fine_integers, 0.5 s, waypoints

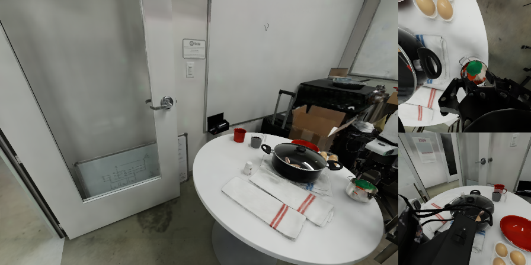R 326 -218 91, -1 0 -100, -91 -41 1, 54. Camera 344 731 605, 71 -53 -47, -59 -81 3
32648,-21775,9100,26343,-17037,-66,5446

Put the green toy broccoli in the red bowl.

32971,-22010,6700,26242,-17220,-18,5439
